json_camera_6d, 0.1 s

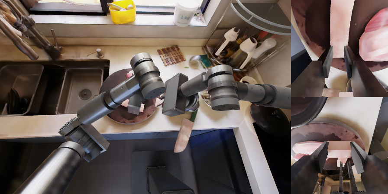R 67 26 576, -41 29 87, -22 89 -40, 32. L -39 27 589, -10 38 92, 22 -89 39, 17. Camera 654, 5 -40 -92
{"right": {"position": [0.067, 0.026, 0.576], "rotation": [0.886, 0.349, 0.305, -0.215, 0.892, -0.396], "gripper": 0.032}, "left": {"position": [-0.039, 0.027, 0.589], "rotation": [-0.970, -0.243, -0.001, 0.223, -0.892, 0.393], "gripper": 0.017}}

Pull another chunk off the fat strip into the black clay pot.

{"right": {"position": [0.141, -0.007, 0.596], "rotation": [0.877, 0.381, 0.292, -0.253, 0.884, -0.394], "gripper": 0.030}, "left": {"position": [-0.039, 0.027, 0.589], "rotation": [-0.970, -0.243, -0.001, 0.223, -0.892, 0.393], "gripper": 0.016}}
